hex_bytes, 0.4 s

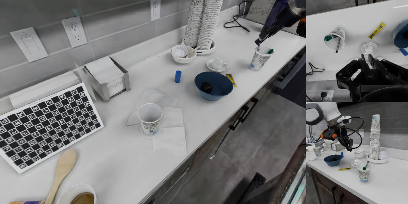R 504 353 724, -23 91 35, -84 -1 -54, 20. Camera 556, 1 73 68, 100 -1 0

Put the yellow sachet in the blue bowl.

85A9CB8BF8D09FDAB1C55
